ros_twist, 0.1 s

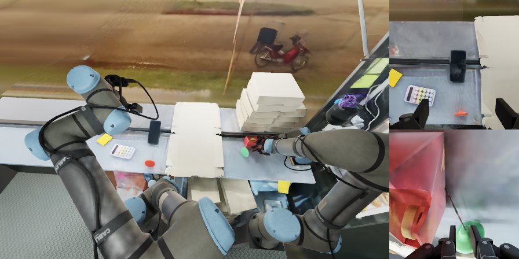R 453 -324 56, 9 66 -75, -97 -12 -23, 23. L 371 367 437, 48 2 -87, 2 -100 -1, 88. Camera -116 40 948, 62 4 -78, 6 -100 0

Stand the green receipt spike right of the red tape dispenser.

right_twist: {linear: {x: -0.001, y: 0.011, z: -0.011}, angular: {x: 0.00, y: 0.00, z: 0.00}}
right_gripper: {position: 0.023}
left_twist: {linear: {x: 0.000, y: 0.000, z: 0.000}, angular: {x: 0.00, y: 0.00, z: 0.00}}
left_gripper: {position: 0.088}
